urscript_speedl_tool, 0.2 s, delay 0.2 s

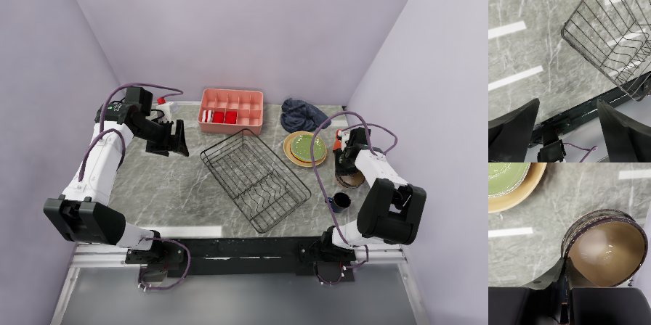R 401 776 424, 10 91 40, 99 -10 -3, 5. L -216 613 408, 41 86 32, 91 -35 -23, 85. Camera 857, 2 86 51, 100 -2 0

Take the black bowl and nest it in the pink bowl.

speedl(in_tool([-0.002, 0.002, 0.000, -0.04, 0.01, 0.01]), a=5) # right
rq_move(204) # right
speedl(in_tool([0.000, 0.000, 0.000, 0.00, 0.00, 0.00]), a=5) # left
rq_move(3) # left
